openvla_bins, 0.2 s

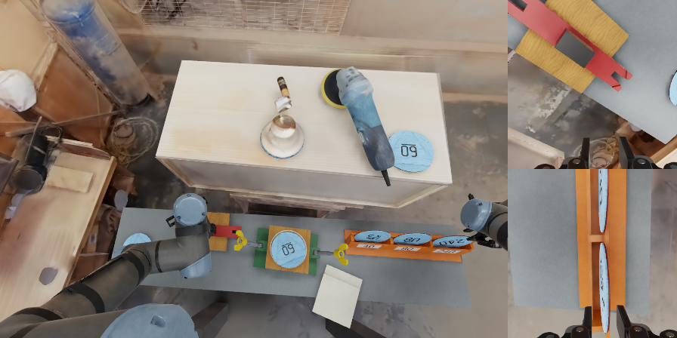R 715 217 878, 2 53 85, 8 -85 53, 26. L -228 147 903, -27 18 95, -81 49 -32, 30. Camera 1770, -3 -35 -94

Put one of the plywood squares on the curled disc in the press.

128 128 128 128 128 128 75 86 135 156 115 142 134 88
